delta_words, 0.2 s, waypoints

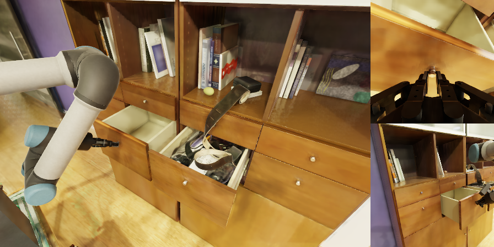R -318 550 615, 64 58 51, 77 -42 -48, 13. Camera 708, 1 57 82, 100 -1 0

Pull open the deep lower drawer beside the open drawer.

R left 2 near 4 tipaway 0 close 13
